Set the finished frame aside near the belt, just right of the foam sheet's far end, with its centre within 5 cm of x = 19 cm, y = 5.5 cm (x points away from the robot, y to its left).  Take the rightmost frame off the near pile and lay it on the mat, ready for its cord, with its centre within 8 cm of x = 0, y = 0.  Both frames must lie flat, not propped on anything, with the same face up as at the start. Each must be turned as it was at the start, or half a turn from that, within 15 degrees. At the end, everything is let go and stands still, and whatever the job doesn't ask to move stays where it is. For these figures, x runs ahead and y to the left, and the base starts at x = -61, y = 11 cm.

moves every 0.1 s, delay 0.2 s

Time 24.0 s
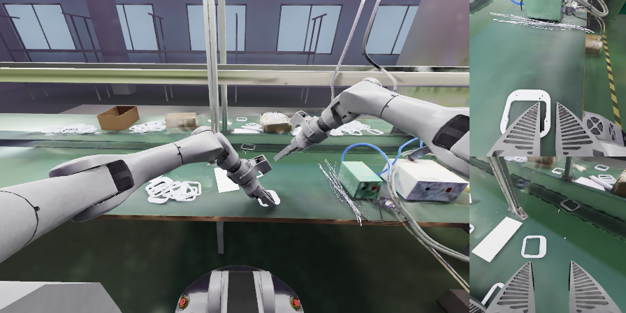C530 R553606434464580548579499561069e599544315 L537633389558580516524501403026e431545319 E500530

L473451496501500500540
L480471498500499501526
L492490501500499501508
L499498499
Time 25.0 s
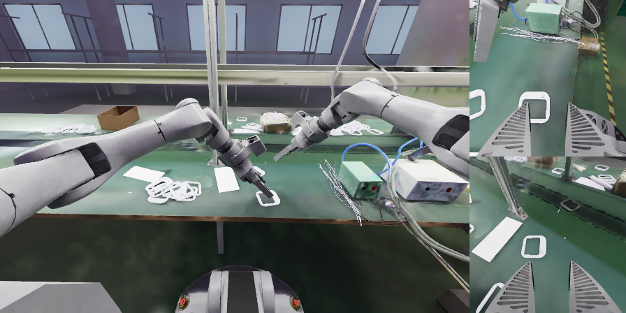C530 R553606434464580548579499561069e599544315 L530614388558580516525502403068e423538318 E500530

hold
hold
hold
hold
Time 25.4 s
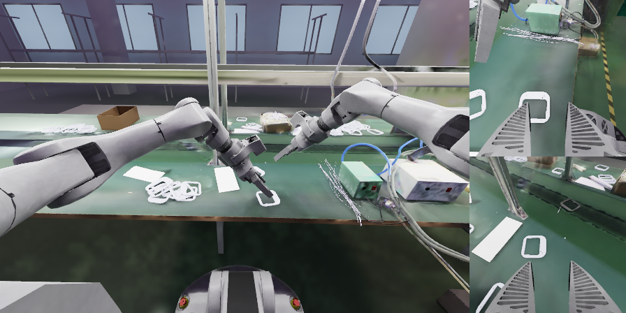C530 R553606434464580548579499561069e599544315 L530614388558580517525502403068e423538318 E500530

hold
hold
hold
hold
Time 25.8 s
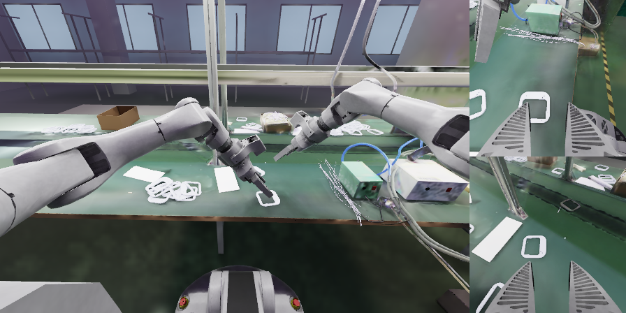C530 R553606434464580548579499561069e599544315 L530614388558580516525502403068e423538318 E500530

hold
hold
hold
hold
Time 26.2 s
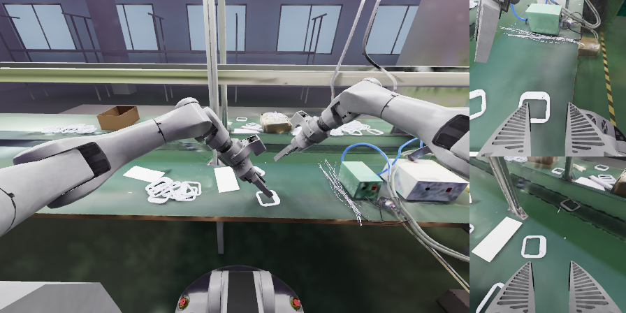C530 R553606434464580548579499561069e599544315 L530614388558580516525502403068e423538318 E500530

done
